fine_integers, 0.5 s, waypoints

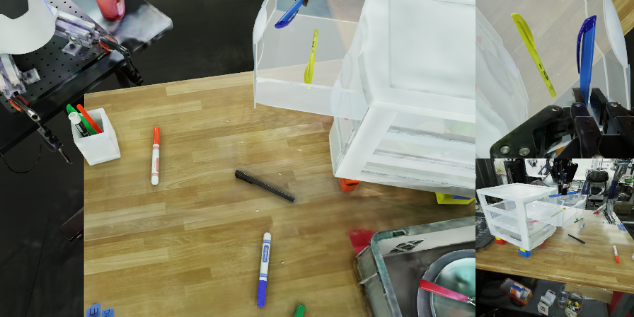R 573 287 328, -12 -2 -99, -98 -14 12, 10. Camera 860 -186 777, -32 35 -88, 73 68 1
57286,28719,32807,22984,-20040,-1139,981

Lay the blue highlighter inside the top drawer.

57290,28657,27285,22983,-20031,-1116,0
